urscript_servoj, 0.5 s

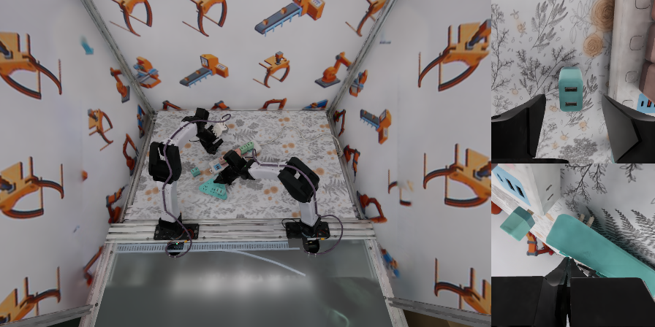R joints 53 113 69 -7 -16 102, 237 129 52, 15 64 -76, -65 -52 -56, 0. L joints -15 121 99 -50 18 44, 432 164 60, 19 -39 -90, -87 -50 3, 69. Camera -160 -4 943, 48 -2 -87, -2 -100 1
servoj([0.9207, 1.9742, 1.1962, -0.1152, -0.2801, 1.7774]) # right
rq_move(255) # right
servoj([-0.2556, 2.1067, 1.7222, -0.8810, 0.3190, 0.7732]) # left
rq_move(71) # left

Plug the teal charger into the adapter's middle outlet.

servoj([0.9194, 1.9804, 1.1999, -0.1407, -0.2740, 1.7703]) # right
servoj([-0.2596, 2.1257, 1.6982, -0.8200, 0.3239, 0.7785]) # left
rq_move(70) # left
